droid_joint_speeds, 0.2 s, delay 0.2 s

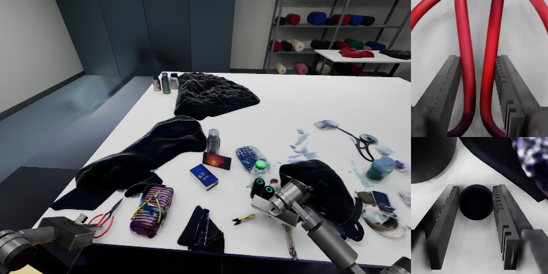R joints 133 -79 -131 -75 8 91 64, 560 -289 15, 40 -25 -88, -52 -85 0, 21. L joints -70 -56 100 -119 -26 56 -3, 489 444 31, 52 -20 -83, -36 -93 0, 20. Torso joints 666. Base. Camera 140 -1 763, 79 1 -61, 1 -100 0

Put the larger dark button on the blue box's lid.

[0.06, 0.02, 0.06, -0.18, 0.03, 0.23, -0.05, 0.87, 0.00, 0.00, 0.00, 0.00, 0.00, 0.00, 0.00, 1.00, 0.000, 0.000, 0.000, 0.00]
